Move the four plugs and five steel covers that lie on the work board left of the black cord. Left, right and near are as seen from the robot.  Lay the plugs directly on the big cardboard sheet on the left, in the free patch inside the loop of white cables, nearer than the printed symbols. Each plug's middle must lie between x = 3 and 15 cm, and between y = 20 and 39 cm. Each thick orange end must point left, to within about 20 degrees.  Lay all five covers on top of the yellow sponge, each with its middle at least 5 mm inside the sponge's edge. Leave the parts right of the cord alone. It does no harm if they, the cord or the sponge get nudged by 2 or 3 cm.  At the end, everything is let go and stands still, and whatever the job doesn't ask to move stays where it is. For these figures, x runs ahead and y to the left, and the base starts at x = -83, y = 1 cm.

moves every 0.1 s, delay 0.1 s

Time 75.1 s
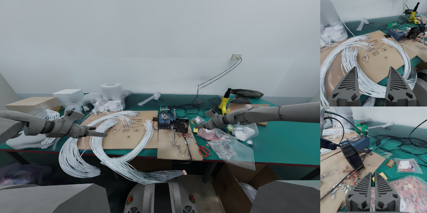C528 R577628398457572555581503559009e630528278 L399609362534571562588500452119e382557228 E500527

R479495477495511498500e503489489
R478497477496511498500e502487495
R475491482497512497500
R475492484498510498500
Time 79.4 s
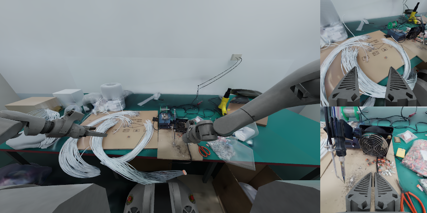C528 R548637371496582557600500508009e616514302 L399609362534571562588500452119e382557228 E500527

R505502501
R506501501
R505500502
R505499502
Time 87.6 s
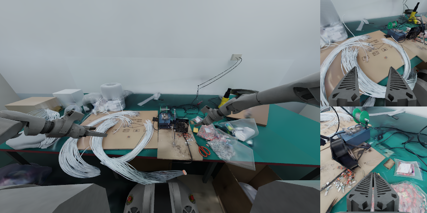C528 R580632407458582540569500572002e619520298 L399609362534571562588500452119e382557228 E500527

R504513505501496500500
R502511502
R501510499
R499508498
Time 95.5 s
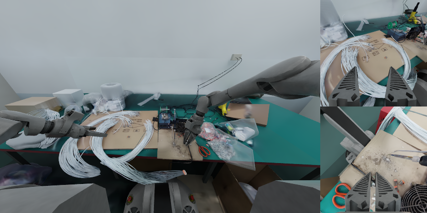C528 R549639361472594481442500582014e604516312 L399609362534571562588500452119e382557228 E500527

hold
R500501499
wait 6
R500501500
hold
hold
R500501500500500500495
R500501500500500500495
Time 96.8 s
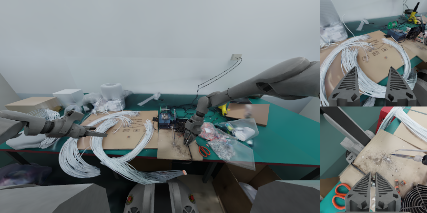C528 R549640361472594480442500582013e604516312 L399609362534571562588500452119e382557228 E500527

R500501500500500500495
R500501500500500500495
R500500500500500500495
R500500499500500500495
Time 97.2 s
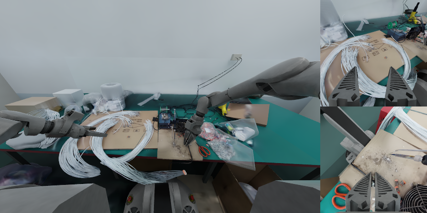C528 R549640361472594480442500582011e604516312 L399609362534571562588500452119e382557228 E500527

R500498499500500500508
R500496500
R500494500
R501491501
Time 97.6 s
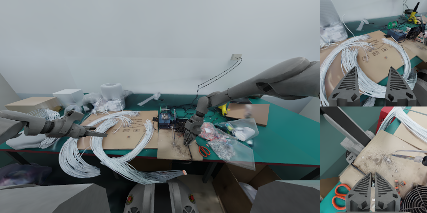C528 R549639361472594480442500581011e605516312 L399609362534571562588500452119e382557228 E500527

R500488501
R501486501
R501490501
R501495501
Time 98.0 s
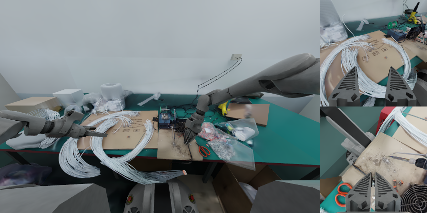C528 R548635361472594480442500581011e605514312 L399609362534571562588500452119e382557228 E500527

R501498500
R502499500
R502499500
hold
hold
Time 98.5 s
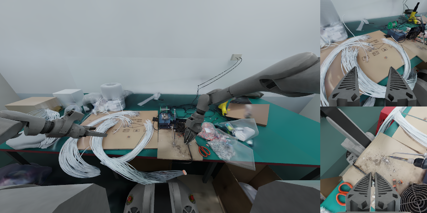C528 R549635361472594480442500582011e605513311 L399609362534571562588500452119e382557228 E500527

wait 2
R502494502500502500500
R504488505500504499500
R513485516500511498500
R520485525501517498500
R525489529502519497500
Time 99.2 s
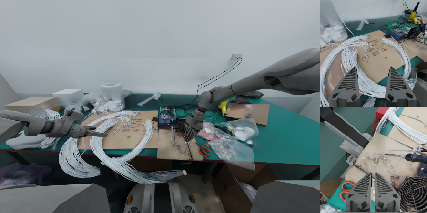C528 R553630366471594484454501589011e607511310 L399609362534571562588500452119e382557228 E500527

R524492530502519498500
R524495531501520498500
R525498530501520499500
R525500529501520499500
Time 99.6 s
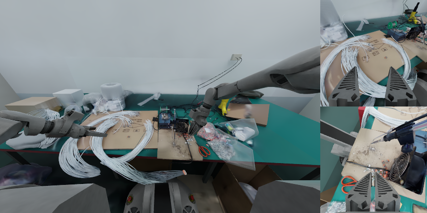C528 R562627378470595493480500598011e608511309 L399609362534571562588500452119e382557228 E500527

R524502528501520499500
R523504529501520500500
R523504529501519501500
R524507529501519501500
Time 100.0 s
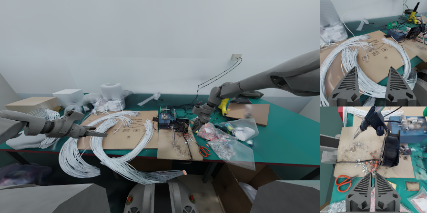C528 R571627389469595502507500600011e609513309 L399609362534571562588500452119e382557228 E500527

R524508529501520501500
R522511526500518501500
R519513521500515501500
R515513516500512501500
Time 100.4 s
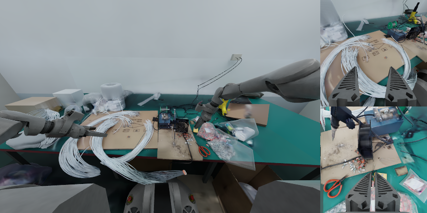C528 R579630399469594511532500595011e608519310 L399609362534571562588500452119e382557228 E500527

R509509509500507501500
R506510507501504500500
R504512506501504500500
R504512506500504500500
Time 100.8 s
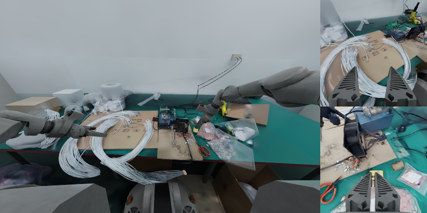C528 R582633402469594514540500592011e607523311 L399609362534571562588500452119e382557228 E500527

R503509505
R501508502
R499508501
R498507501
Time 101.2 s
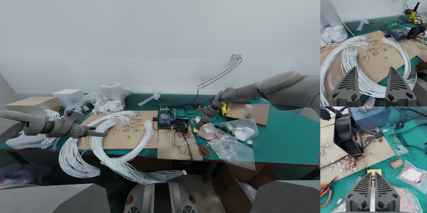C528 R583636403470594514542500591011e606526312 L399609362534571562588500452119e382557228 E500527

R497506501
R497505501
R498505501
R498504502
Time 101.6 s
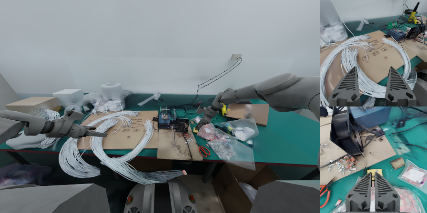C528 R583638403470594513542501591011e605527312 L399609362534571562588500452119e382557228 E500527

R498503502
R498502502
R498502502
R498501502
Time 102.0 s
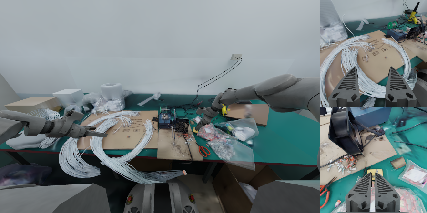C528 R583639403469594513542501591011e605528312 L399609362534571562588500452119e382557228 E500527

R498501503
R499501502
hold
hold
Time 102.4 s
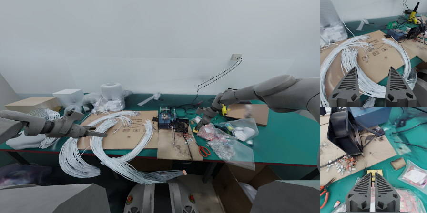C528 R582639403469594514542500591011e605528312 L399609362534571562588500452119e382557228 E500527

hold
hold
R500500500500500501514
R500500500500500501509
hold
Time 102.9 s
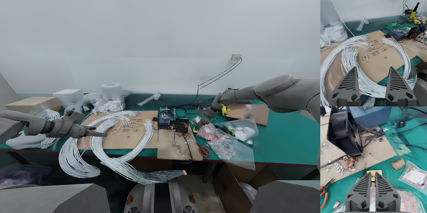C528 R582639404469594514541500591020e605528312 L399609362534571562588500452119e382557228 E500527

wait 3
R500497500
R500495500
R500490500
R500486500
